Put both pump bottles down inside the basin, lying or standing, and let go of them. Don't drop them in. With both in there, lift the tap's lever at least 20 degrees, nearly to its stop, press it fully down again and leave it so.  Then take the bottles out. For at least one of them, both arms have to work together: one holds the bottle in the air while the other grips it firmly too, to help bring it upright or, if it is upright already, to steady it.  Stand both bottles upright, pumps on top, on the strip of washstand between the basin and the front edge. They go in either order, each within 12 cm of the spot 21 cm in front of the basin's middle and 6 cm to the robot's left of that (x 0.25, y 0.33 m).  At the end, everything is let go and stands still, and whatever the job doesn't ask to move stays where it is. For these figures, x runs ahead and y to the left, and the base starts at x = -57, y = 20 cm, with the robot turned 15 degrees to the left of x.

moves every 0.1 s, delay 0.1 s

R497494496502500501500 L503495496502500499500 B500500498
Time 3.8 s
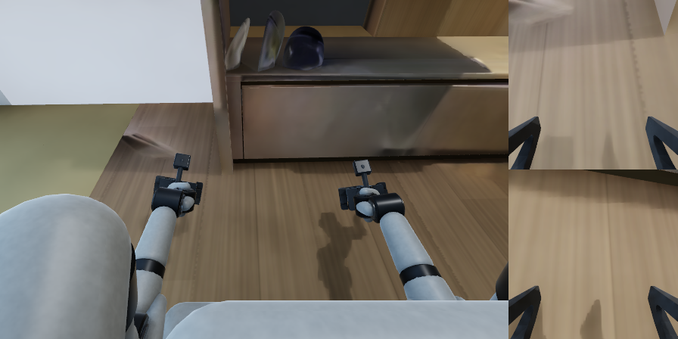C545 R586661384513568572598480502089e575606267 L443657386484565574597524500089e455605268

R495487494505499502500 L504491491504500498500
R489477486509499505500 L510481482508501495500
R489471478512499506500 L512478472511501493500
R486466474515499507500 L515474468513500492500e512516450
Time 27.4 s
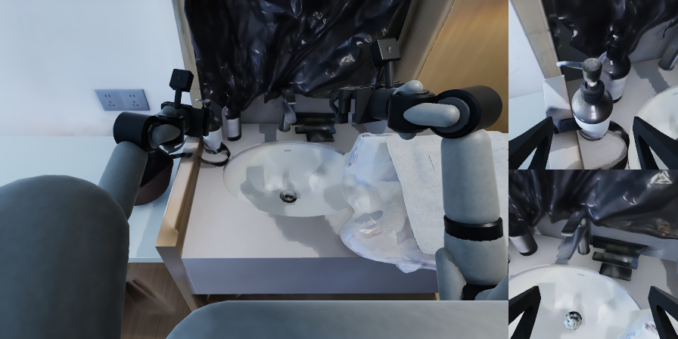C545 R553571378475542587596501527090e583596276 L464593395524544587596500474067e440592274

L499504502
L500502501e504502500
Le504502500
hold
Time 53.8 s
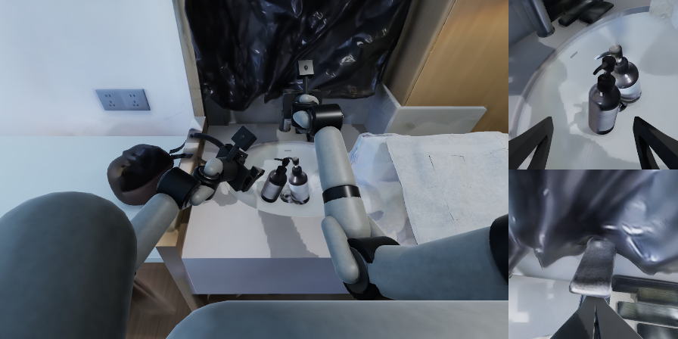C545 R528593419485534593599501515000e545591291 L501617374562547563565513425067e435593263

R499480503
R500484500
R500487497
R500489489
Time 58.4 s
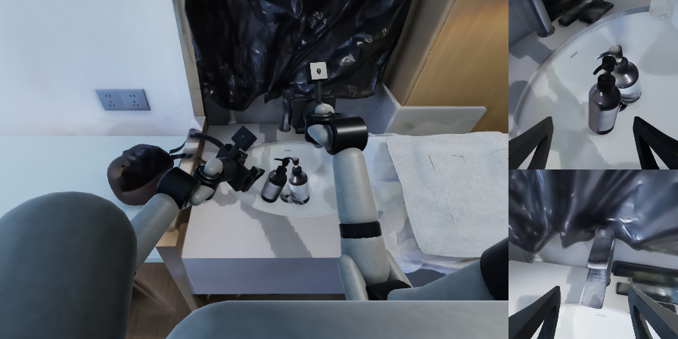C545 R530586398478529593597501523064e551602276 L501617374562547563565513425067e435593263

R505510469500488501518
R505506466502486502506
R505505470502488502500
R504507469502487501500
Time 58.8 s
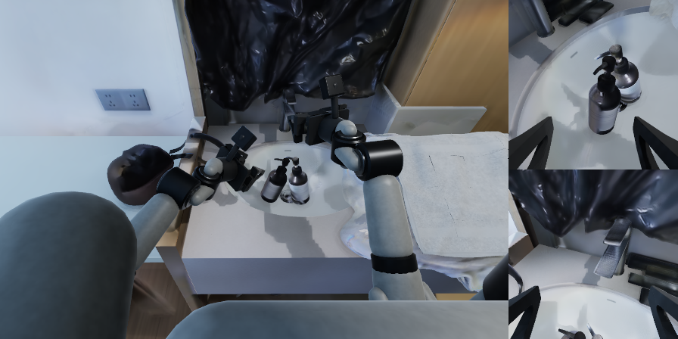C545 R532588385462526589592501539090e562607265 L501617374562547563565513425067e435593263

R503503465503485502500
R505503469502488501500
R502506472501489501500e521500475
R502503475502489502500e543490479
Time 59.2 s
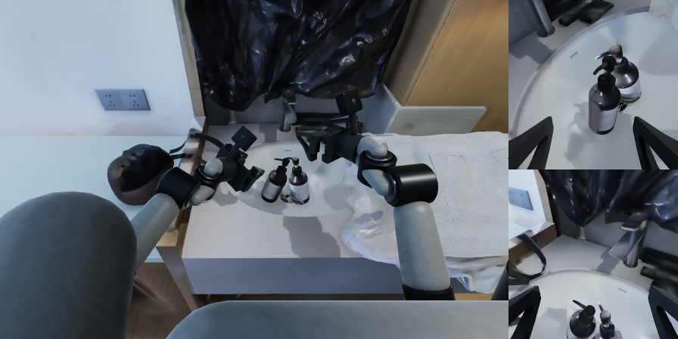C545 R535588373447522582584502554090e571608254 L501617374562547563565513425067e435593263

R503503478502491501500
R504504482501493499500
R502503485501494500500e543478491
R502502492
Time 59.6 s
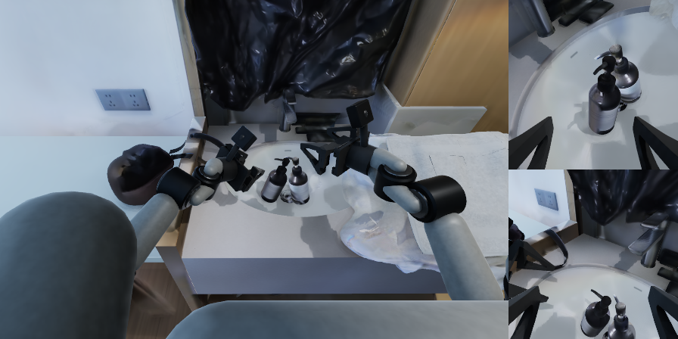C545 R535589365437519575577502564090e587603248 L501617374562547563565513425067e435593263

R502503493500498500500
R502501493500498501500
R503501492500497500500
R502500492501497500500
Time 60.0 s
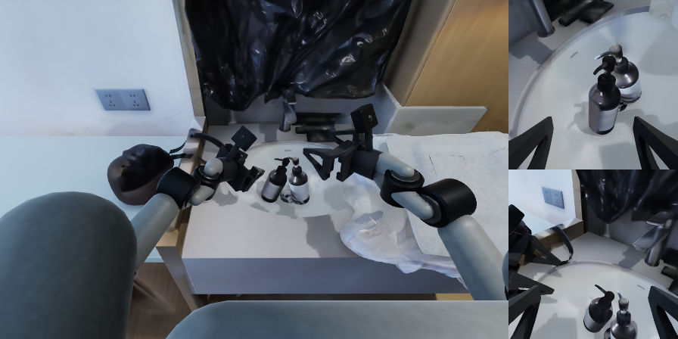C545 R536589362434519573574501567090e595598246 L501617374562547563565513425067e435593263

R502500492501497500500
R501501492
R501500496
Re501499498
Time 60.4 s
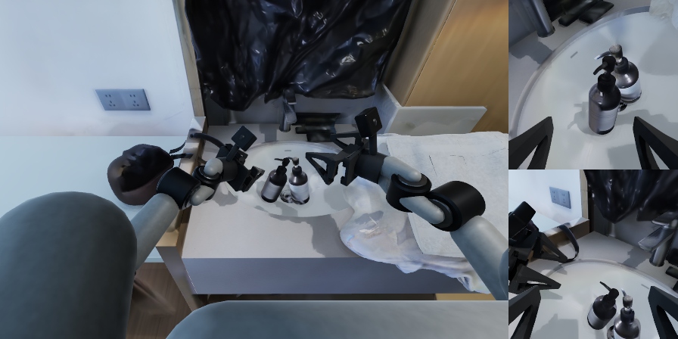C545 R537590359432519571572501569090e602593245 L501617374562547563565513425067e435593263

Re496503498
hold
R500498500
R500498500
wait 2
L504504502
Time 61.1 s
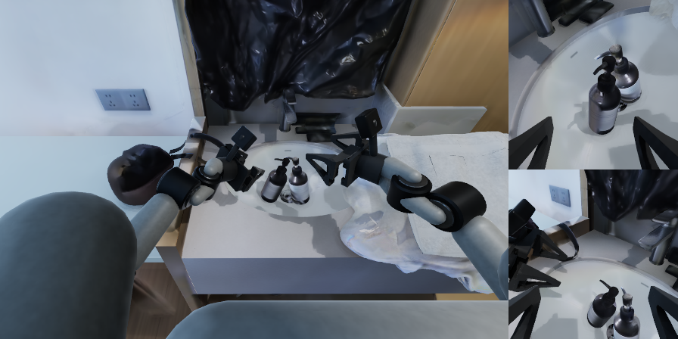C545 R537590359432519571572501569090e603592245 L501617374562547563565513425067e435593263

L509509505500500501500
L518518509500500503500
L525521512
L520513511502500501500
L519512513502500502500
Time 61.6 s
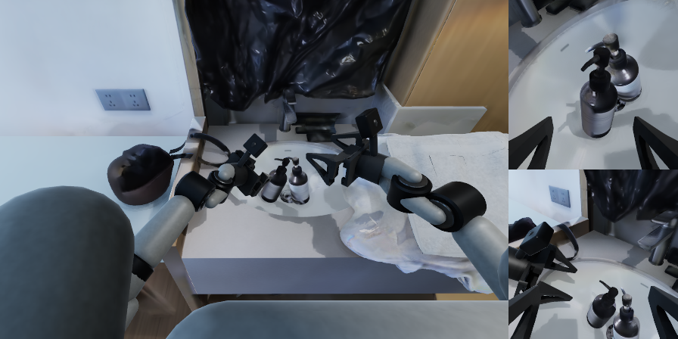C545 R537590359432518571572501569090e603592245 L508626376561550561565514425067e440595267

L522516516
L522513513
L522511515501500500500
L523513521
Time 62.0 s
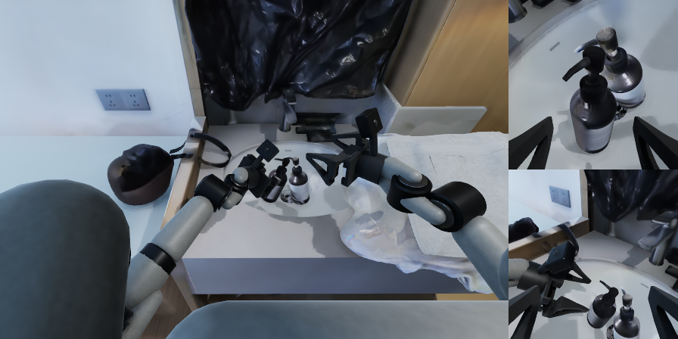C545 R537590359432518571572501569090e603592245 L515634381560552562564515425067e448596272

L519508516
L518504513
L517505516
L514505514
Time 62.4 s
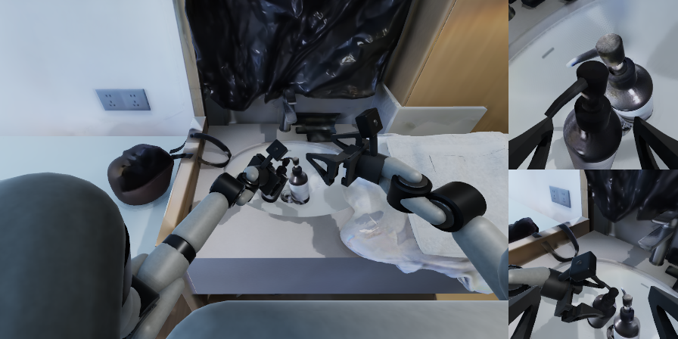C545 R537590359432518571572501569090e603592245 L521639387559552562564516425067e455596278

L511500509
L506497505502500500460
L503498502501500501460
L501498501501500500460
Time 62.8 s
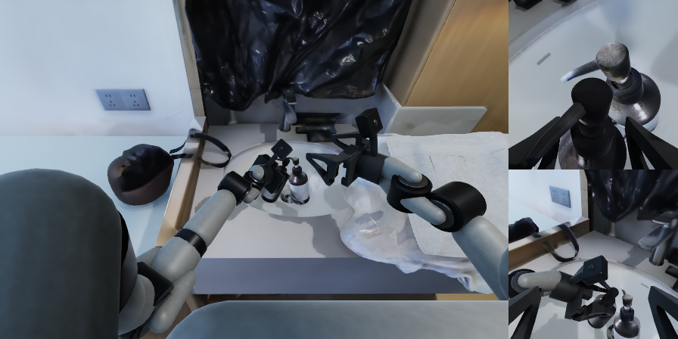C545 R537590359432518571572501569090e603592245 L524640389559551562564516425043e459596281

L501498501501500500468
L501499500501500500473
L501499500501500500473
L501499501501500500473
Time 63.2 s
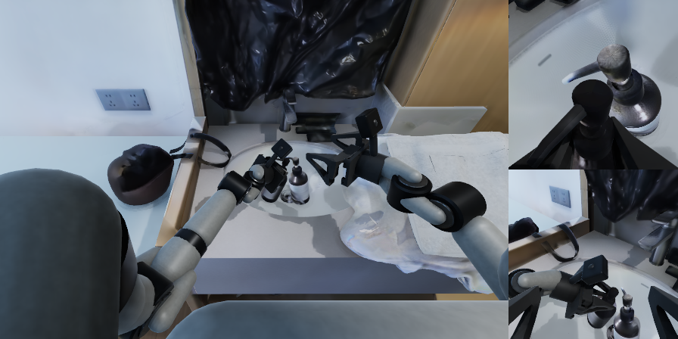C545 R537590359432518571572501569090e603592245 L524640390559551562564516425029e459596281

L498495501
L496492501
L491483499
L488472498500501498490
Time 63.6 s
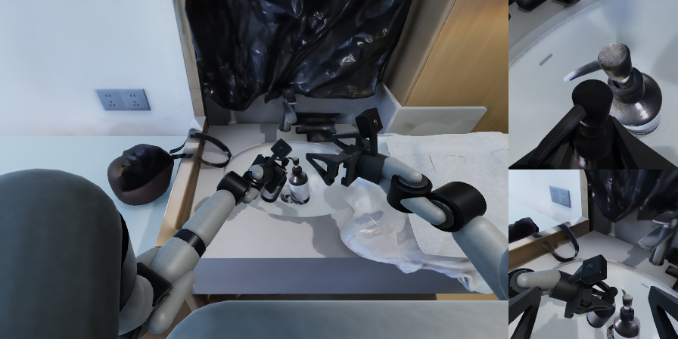C545 R537590359432518571572501569090e603592245 L523639389559551562564517425029e458596280

L487459494501504493490
L485453490501505489490
L484450486501506486490
L485450482500507485490
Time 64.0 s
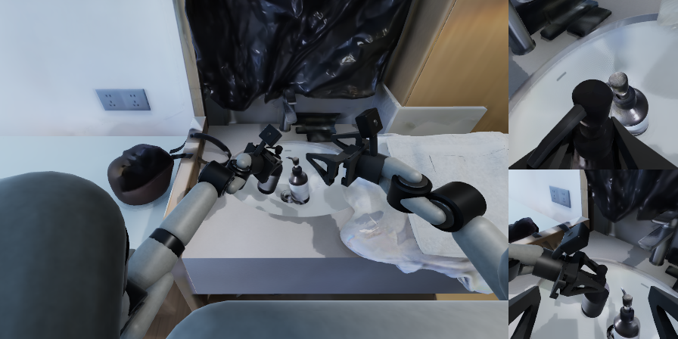C545 R537590359432518571572501569090e603592245 L517623386567543560563510423029e449595276

L489449481500506488490
L493447481500505491490
L499444482500504494490
L501443483501502498490
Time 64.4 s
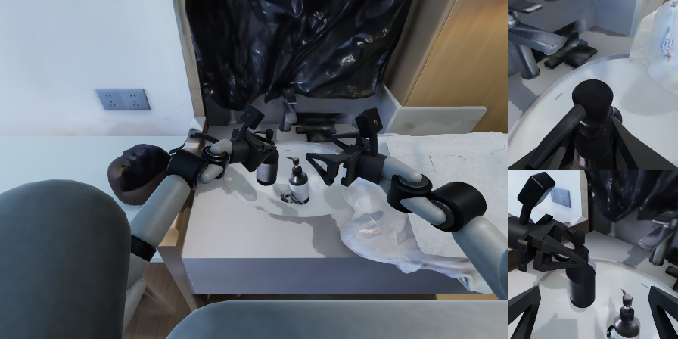C545 R537590359432518571572501569090e603592245 L513604379577533555558500419029e442594271

L503444483
L502443485
L501455490
L502467493
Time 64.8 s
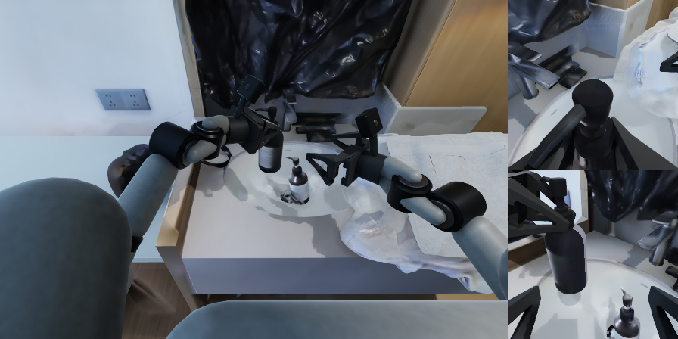C545 R537590359432518571572501569090e603592245 L513584373578532554557499418029e439592272

L501484496
L500490498e495494503
L500493500e496495502
L501493500
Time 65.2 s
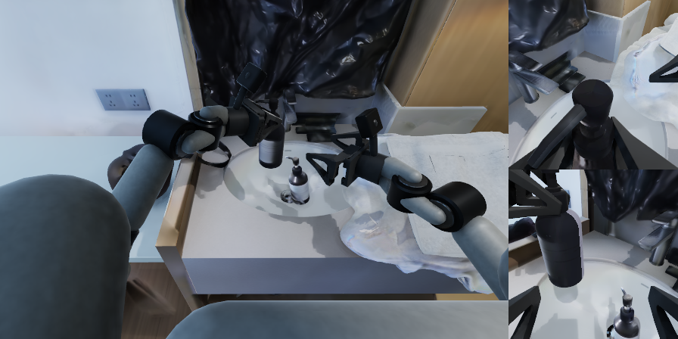C545 R537590359432518571572501569090e603592245 L513580371577533554558499418029e438591273

L502493500
L502493500
L502494500
L501495500
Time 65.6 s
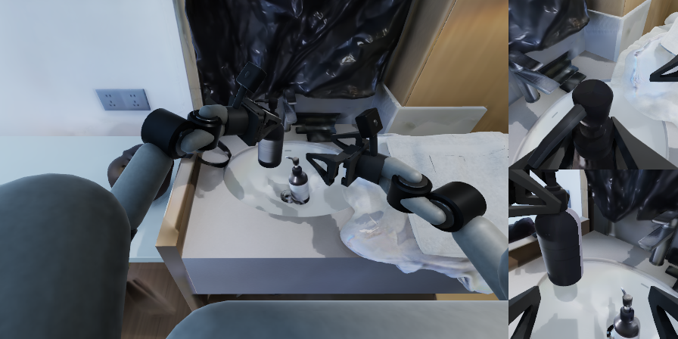C545 R537590359432518571572501569090e603592245 L513579371577533554558500418029e437590273

L501496500
L501497500
L501498499
hold
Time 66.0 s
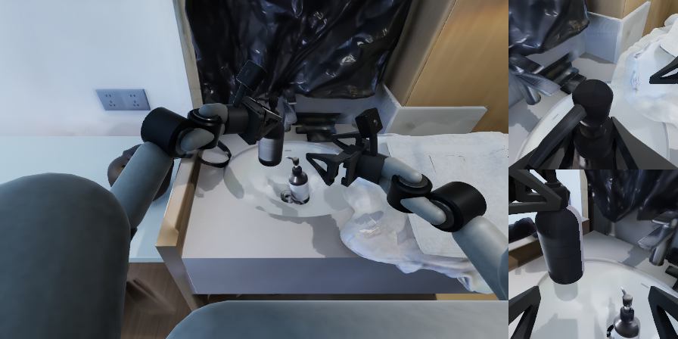C545 R537590359432518571572501569090e603592245 L513579372578532554557500418029e437590273

hold
hold
hold
R495500501501498501500
R490501502501496501500
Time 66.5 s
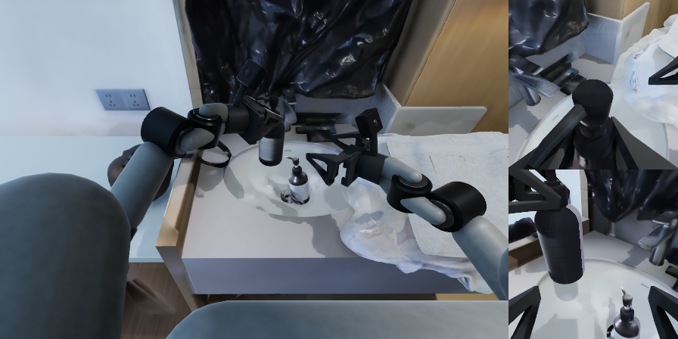C545 R537589359431518571572501570090e603592245 L513578371578532554557500418029e437590273

R480505506501493502500
R474504510502491503500
R469504512502490503500e497496528
R469502513503491502500e494496529
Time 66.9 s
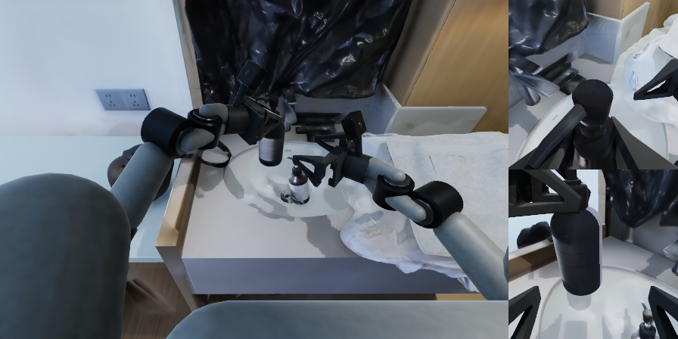C545 R527592361423514563564503577090e601592250 L513578371578532554557500418029e437590273

R480499510503494501500
R483498511502497501500
R481501511501497500500
R480501510500497501500
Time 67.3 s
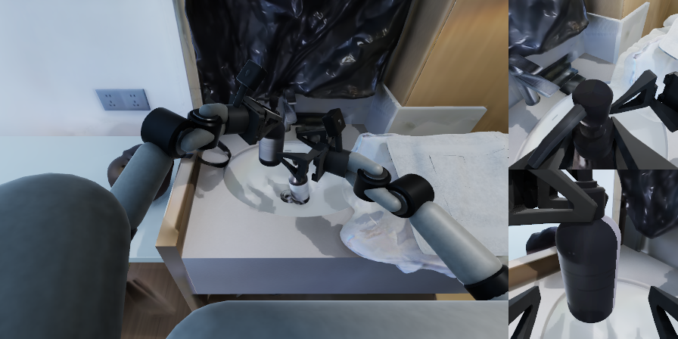C545 R518593365418511557557503582090e599592258 L513578371578532554557500418029e437590273

R490498507
R492498505
R491501506e498497510
R490501506e497497510
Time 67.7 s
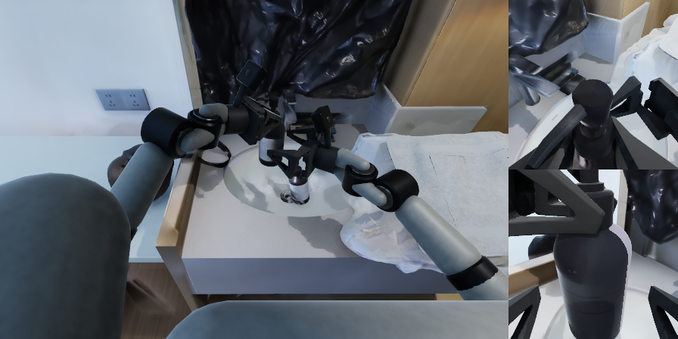C545 R514593367417510555556503583090e596594262 L513578371578532554557500418029e437590273

R494499507
R495499507
R496501505
R497501505
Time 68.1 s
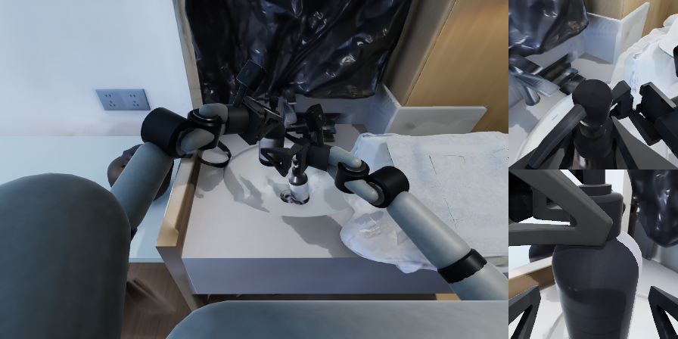C545 R511593369416509554555503584090e594593265 L513578371578532554557500418029e437590273

R496501505
R495501505
R498501504500501499460
R500501503501501499460
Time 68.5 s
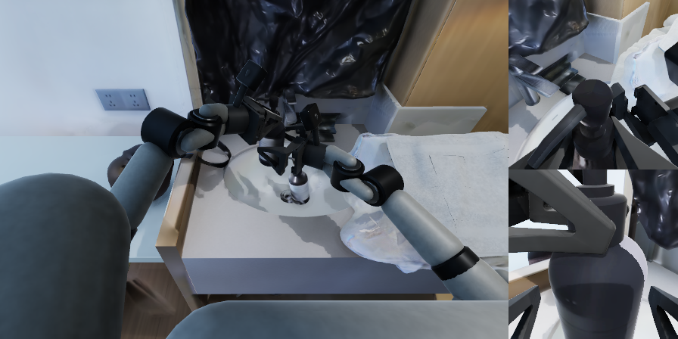C545 R509593370416509554555503584083e593594266 L513578371578532554557500418029e437590273

R501501502500501499460
R500501501500501499460
R500501501500500499460
R500500501500500499460
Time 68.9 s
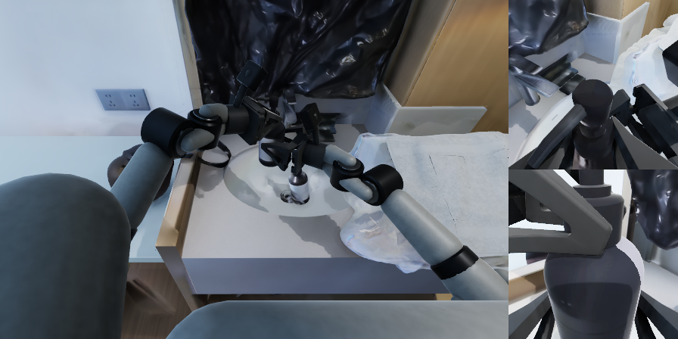C545 R509594370417509555555502583060e593594267 L513578371578532554557500418029e437590273

hold
hold
hold
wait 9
R500500500500501500523
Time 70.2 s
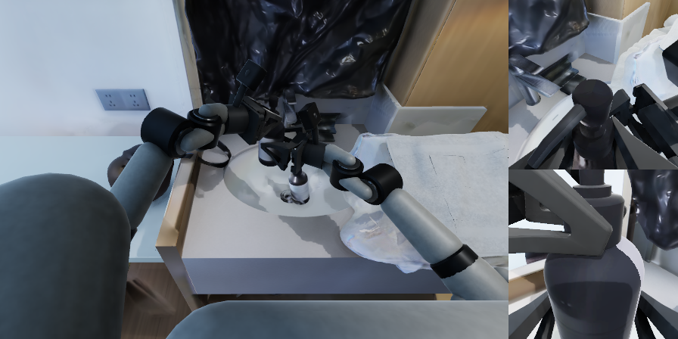C545 R509594371417510555555502584060e593593267 L513578371578532554557500418029e437590273

R500500500500501500523
R500500500500500500520
R499500499500499501505
hold
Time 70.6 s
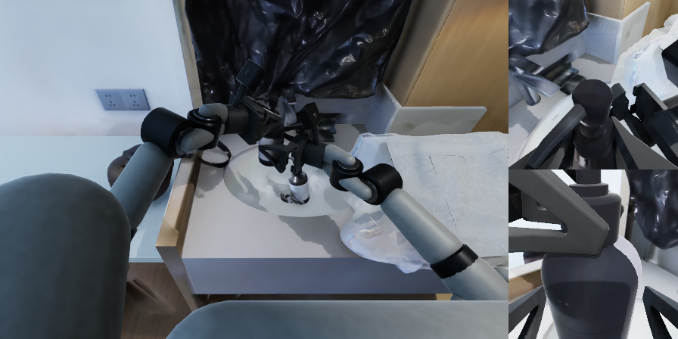C545 R509594371417510556556502583080e593593267 L513578371578532554557500418029e437590273

hold
R499498499
R506498495500500500509
R511497492500500500509
R522499485499500499506
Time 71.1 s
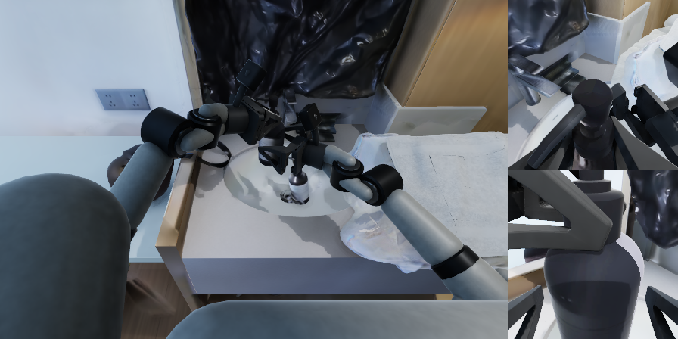C545 R510594370417510555556502583087e594593266 L513578371578532554557500418029e437590273

R530500481498501499500
R521502485
R517510491496503497478 L498502494500502500490e489493496
R522512495495506496478 L496504487500504500490e484492491
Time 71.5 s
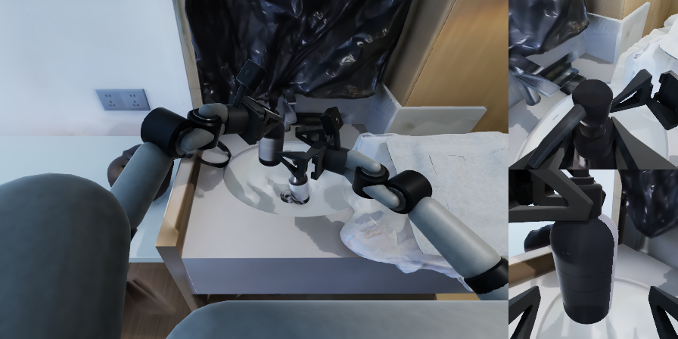C545 R519594365419513557557502582085e600591259 L514578371578531554557500418029e436590273

R524516501494509494488 L491511477499507501490
R518520505492510493500e509490501 L488514470499509500490
R512516505493509494500e507490505 L490515470499509500490
R511513505494508494500 L490518469499509501490e478489474
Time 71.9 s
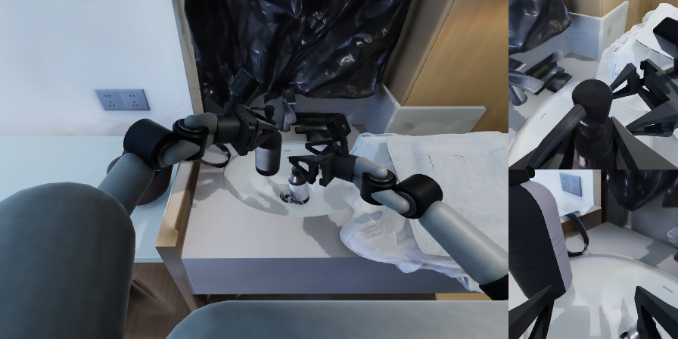C545 R527601366427524564567504574067e603589257 L511581362583531546548500412029e429587266

R513513507495508494500 L489516467499511501490e476486474
R513514507494508494500 L488516465499511501490
R508509505496505496500 L492514477499506501490
R508509505496506497500 L494513476499507500490
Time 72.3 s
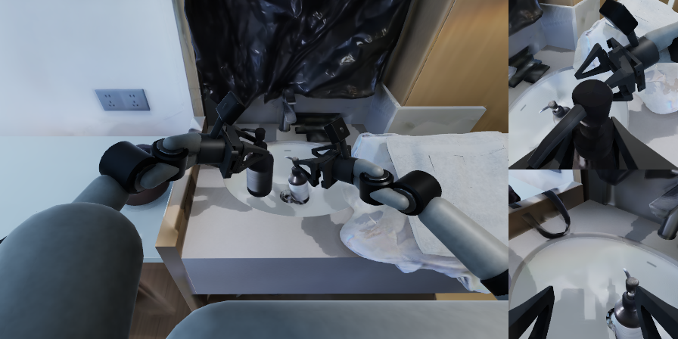C545 R532606368436535569574503567067e604587259 L506586350588531535536501407029e422584256

R511512506495508495500 L492513470499510500490e485486479
R513516507494509494500e500495509 L490516465499511501490e483483476
R507508505496505497500e502493508 L494514476498507501490
R508510506496507495500 L496516478498505500490
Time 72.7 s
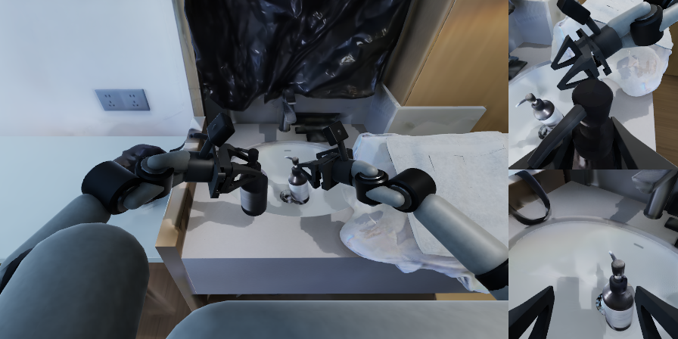C545 R535612370445543572580502560067e603587261 L503591340592531524525501403029e417580248

R510516508495510493500 L495517474499506500490
R508515507496509494500 L495518475498506500490e494491483
R503514507497509493500 L498520482497503500490
R503515509498510492500 L499517489
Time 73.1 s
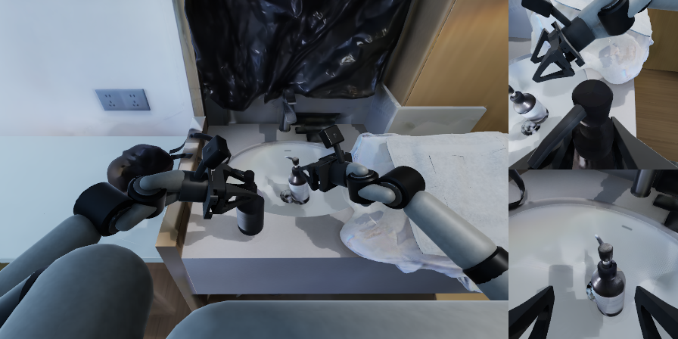C545 R538617372455551573585500552067e601588264 L502596332593531518519500402029e416578242

R500514507498508494500e475519503 L497515493
R501510506498507494500e474521500 L497511497e496493499
R499509505498507496500 L498507499e494491503
R498508504499506497500 L498505500
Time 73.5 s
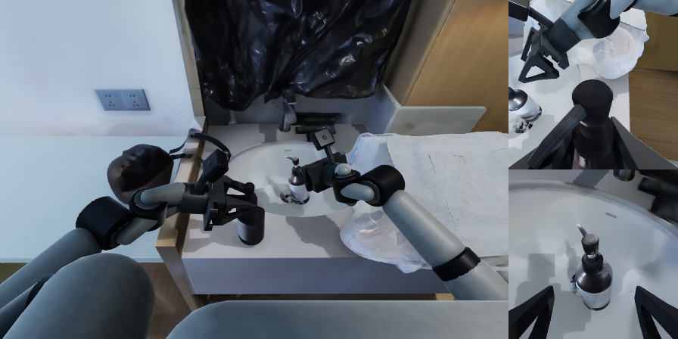C545 R539623375471557576591492541067e592594266 L502601329594531517518500402029e416578239

R500509503499505497500 L499504500
R500507503499504497500e479514497 L499504500
R501503502500503497500e478515494 L499503501
R497505499499502500500 L498502501500500501527e495490505
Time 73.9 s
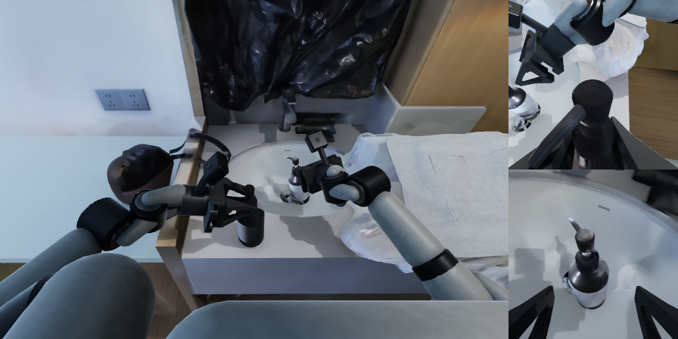C545 R539626377478560577592487536067e587597267 L502602328594531517517500402029e415577240

R498504501499503498500 L498502501500500501527e494488506
R500504502499503498500e482508498 L498501501500500501523
R501502501e486507496 L497504501499499501506
R497501498 L498504500
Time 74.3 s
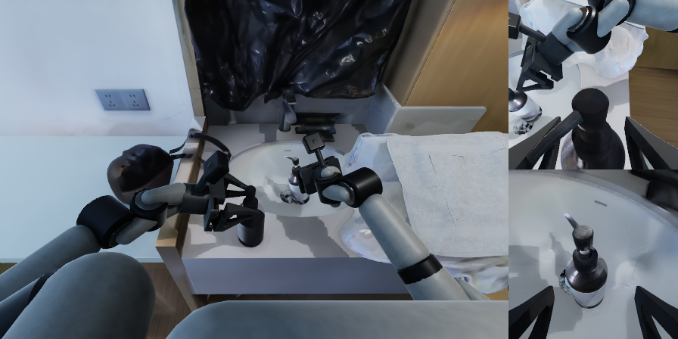C545 R539628377482561577593485533067e580601266 L502601329594531516517501401053e414575241

L498503501
L499502500
hold
hold
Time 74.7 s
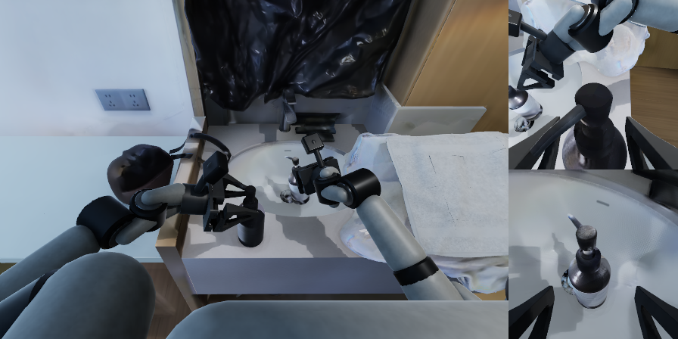C545 R538628377482561577593486533067e579602265 L501602329593531517517501402054e413575241

hold
hold
R497504505 L492497498500500500528
R494508510500500499500 L484494497500500500528
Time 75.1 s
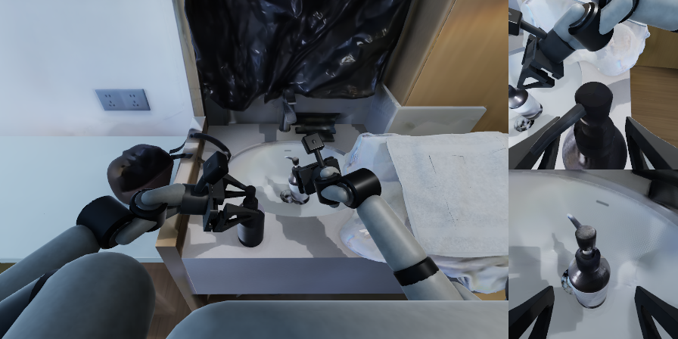C545 R538629377482561577593486533067e578602266 L501602329593532517518501402060e413575240

R492513517500500498500 L476491493500501499516
R489511522e477502513 L470491491
R490510523e475502512 L469492492e507505476
R489509519 L469491492
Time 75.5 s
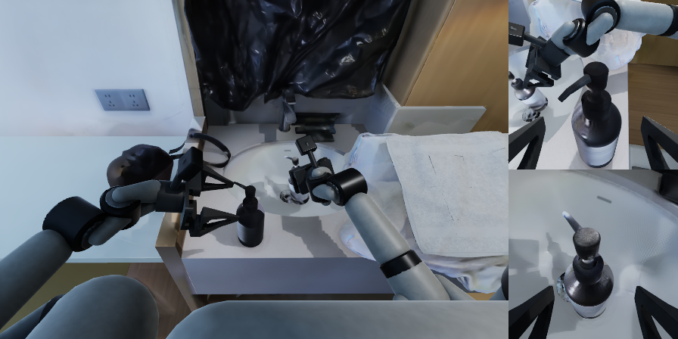C545 R536635383484562577593484533067e574602269 L490598327593532517518502402081e414575233

R495510517 L468490492
R497506517 L468490493
R496502514 L474492494
R497500510e489500505 L478493495
